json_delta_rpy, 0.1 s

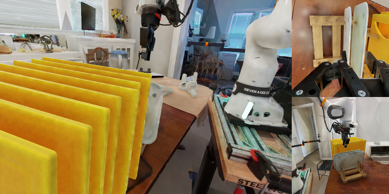R 424 116 337, -2 26 -96, -2 96 26, 38. Camera 258 657 420, 25 -88 -41, -95 -30 7

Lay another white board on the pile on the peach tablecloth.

{"arm": {"position": {"x": 9.9, "y": 1.8, "z": -5.5}, "grip": 0.44}}
